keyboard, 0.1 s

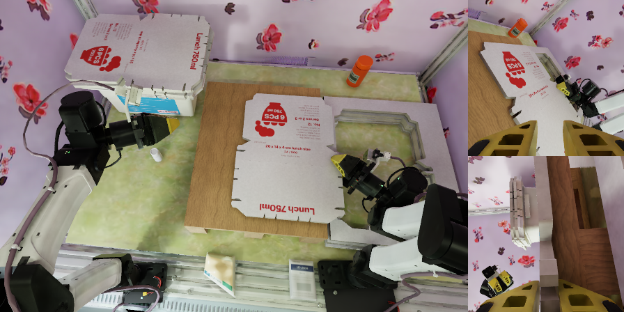R 267 689 300, -72 9 69, 5 100 -7, 9. L -143 525 326, 93 15 35, 34 -74 -59, 17. Camera 803, -1 91 41, 100 2 0

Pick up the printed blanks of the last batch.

R> r6 x9 L> d1 r1 k4 l2 z10
